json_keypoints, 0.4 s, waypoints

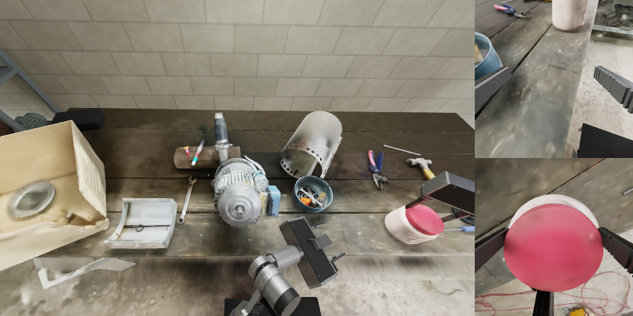R 402 -430 116, 0 1 -100, -49 -87 -1, 90. L 331 -103 90, 29 -82 -49, -94 -33 0, 88. Camera 204 208 701, 59 -2 -81, -1 -100 2
{"right": {"points": [401.8, -430.7, 236.2, 428.8, -381.8, 116.6, 375.2, -478.0, 115.9]}, "left": {"points": [296.6, -4.6, 148.7, 280.2, -121.1, 89.6, 382.5, -85.2, 89.7]}}

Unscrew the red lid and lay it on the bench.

{"right": {"points": [401.4, -431.1, 241.6, 421.2, -395.7, 121.9, 381.9, -464.8, 121.4]}, "left": {"points": [297.8, -5.1, 150.2, 280.3, -120.8, 89.8, 382.9, -86.0, 90.5]}}
